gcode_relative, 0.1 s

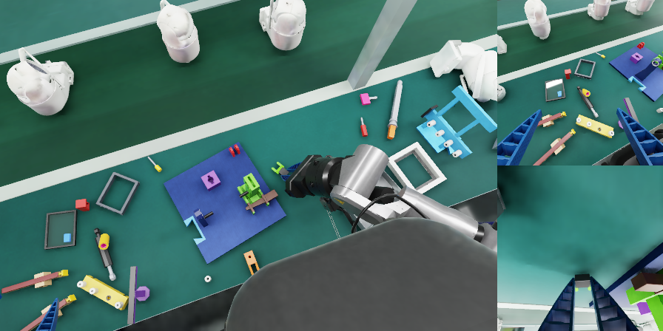R 376 -165 21, 43 24 -87, -50 87 0, 19. L 242 405 237, 74 -33 -59, -39 -92 2, 101. Camera 144 23 878, 31 -11 -94, -33 -95 0

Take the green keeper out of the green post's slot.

T1 G91 G1 X0.1 Y-0.3 Z0.1 A0.0 B0.0 C0.0 S0.0
